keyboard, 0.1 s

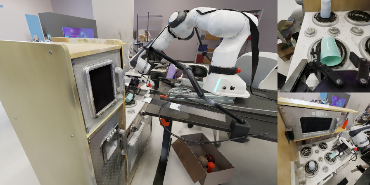R -79 429 902, -31 54 -78, -93 -1 36, 74. Camera 469, 0 40 92, 100 0 0

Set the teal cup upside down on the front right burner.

> s1 i4 l1 x1
